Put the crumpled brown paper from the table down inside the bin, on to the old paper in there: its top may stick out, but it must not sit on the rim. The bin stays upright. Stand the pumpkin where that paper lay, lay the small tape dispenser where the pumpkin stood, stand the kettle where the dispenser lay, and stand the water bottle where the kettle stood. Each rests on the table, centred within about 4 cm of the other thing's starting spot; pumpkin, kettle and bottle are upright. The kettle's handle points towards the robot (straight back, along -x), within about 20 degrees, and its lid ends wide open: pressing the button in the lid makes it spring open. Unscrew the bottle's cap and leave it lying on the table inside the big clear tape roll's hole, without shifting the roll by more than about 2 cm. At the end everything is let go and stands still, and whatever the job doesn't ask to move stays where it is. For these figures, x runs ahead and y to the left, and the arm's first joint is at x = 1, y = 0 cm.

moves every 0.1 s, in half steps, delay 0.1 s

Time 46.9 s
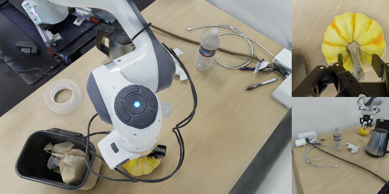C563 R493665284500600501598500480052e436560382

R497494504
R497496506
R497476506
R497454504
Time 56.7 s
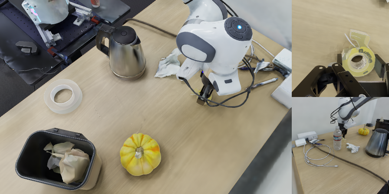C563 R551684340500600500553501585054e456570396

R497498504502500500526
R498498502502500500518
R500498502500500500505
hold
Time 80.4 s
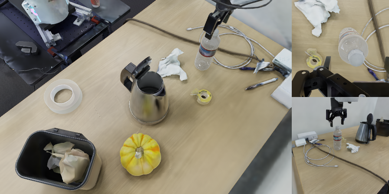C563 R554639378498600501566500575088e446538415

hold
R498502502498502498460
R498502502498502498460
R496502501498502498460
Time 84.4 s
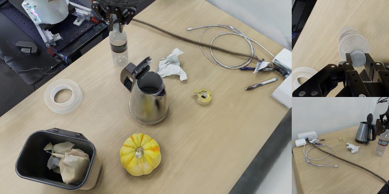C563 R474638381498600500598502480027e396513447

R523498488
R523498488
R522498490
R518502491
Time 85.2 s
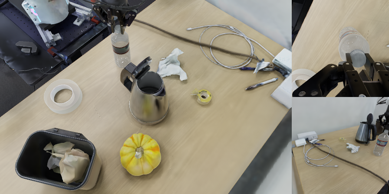C563 R475640380499600501598501478027e397513446

R502506500
R500504502
R500504502
R500504502
R500504502
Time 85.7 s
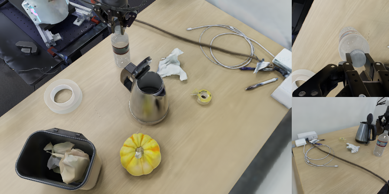C563 R475640380499600501598501479027e398513445

R500504502
R498504502
R498504502
R498504502
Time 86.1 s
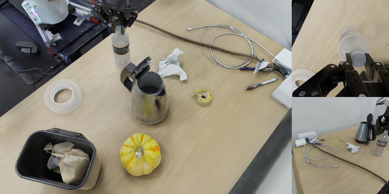C563 R476640380498600501598502479027e399513445

R498504502
R496504501
R496504501
R488508508
R479514516
R479514516
R481512517
R481512517
R481512517
R481512517
R481512517
R481512515502476500490
R481512515502452500490
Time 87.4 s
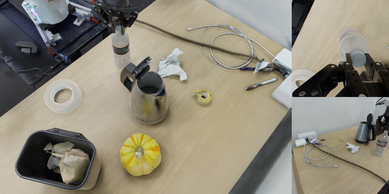C563 R476640380498600502598503480027e399513445

R483512515502408498490
R485512516502376498490
R487512518504352499490
R489512518503340496490
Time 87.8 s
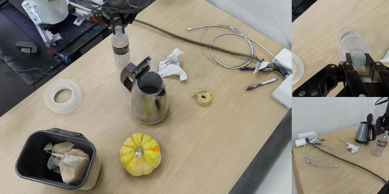C563 R475640380498600502597502525027e398513445

R490512521503334496490
R492512521501330496490
R492512521499324496490
R492510519499320496490
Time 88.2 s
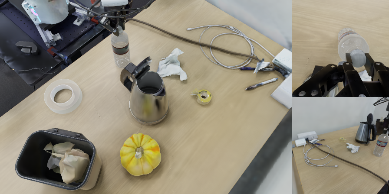C563 R475640381498600503551498586027e397513443

R492508519497318495490
R490508519497314495490
R489506516494360497490
R491504515494406497490
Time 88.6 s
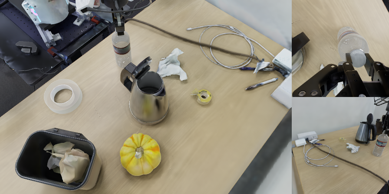C563 R476640381498600503474497597027e396513442

R492494513494448497490
R492482513494476497490
R492468511494488497490
R492454511494492497490
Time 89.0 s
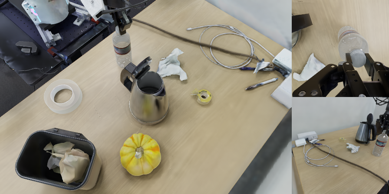C563 R477640381498600502448498585027e395513441

R490456510496494497490
R492460509496496497490
R492470509496496497490
R493478507494496497490
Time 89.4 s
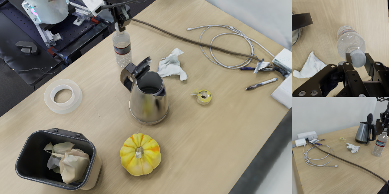C563 R476636382499600502447498585027e393513442

R495482505494496497490
R493484505494496497490
R493486507
R493490507
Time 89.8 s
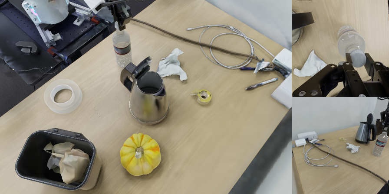C563 R477635382499600500445499584027e391513443

R493496507
R495500505
hold
hold
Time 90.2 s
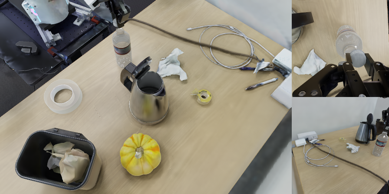C563 R475633383500600500444501583027e388513444

R503502496
R505502497
R505502497
R505502497
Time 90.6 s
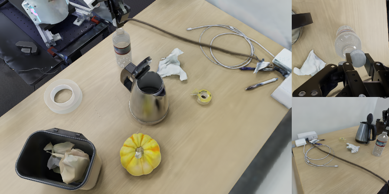C563 R475634383500600499445500584027e387514444

R505502497
R505502497
R505502497
R494486489
R483472481
R444486451500502500490
R404502425502504500490
R369532405502504500490
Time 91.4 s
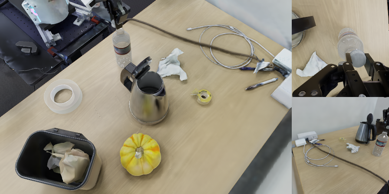C563 R473633379500600498446501584027e387514444

R350558399504504501490
R349578401
R355592402500502498490
R362602399500502500490
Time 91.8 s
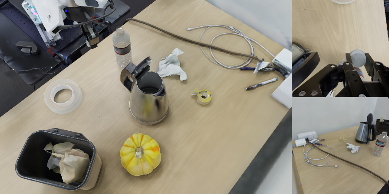C563 R452640364500600499450501587027e386514442

R362610397500502502490
R368620399501502504490
R374626402
R405616422
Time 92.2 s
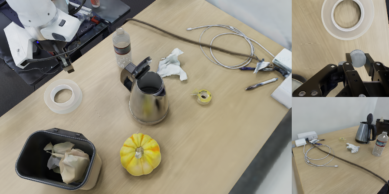C563 R433654351502600499452502588027e393514433

R430604436501500506490
R461572456
R481542472
R493520482
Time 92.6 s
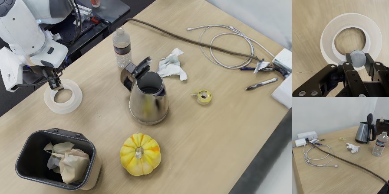C563 R422668343499600499453500588027e407517421

R498504489
R498500491
R495500493501500494490
R495500495
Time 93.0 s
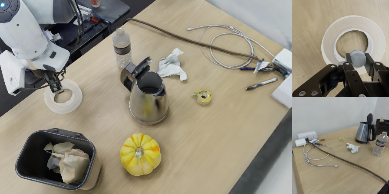C563 R422669342498600499453500588027e410518419

R497502495
hold
hold
hold
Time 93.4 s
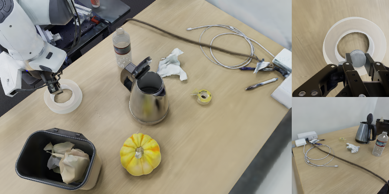C563 R422669341500600499453501588027e409518419

hold
hold
hold
hold
hold
